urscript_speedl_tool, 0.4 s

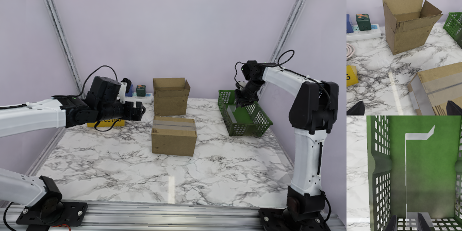R 367 493 689, -2 95 32, 100 0 4, 22. L -139 409 519, 37 52 77, 93 -18 -33, 90. Camera 640, 3 64 77, 100 -5 0

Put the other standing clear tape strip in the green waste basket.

speedl(in_tool([-0.240, 0.108, -0.043, 0.00, -0.09, -0.04]), a=5) # right
rq_move(147) # right
speedl(in_tool([0.000, 0.000, 0.000, 0.00, 0.00, 0.00]), a=5) # left
rq_move(0) # left
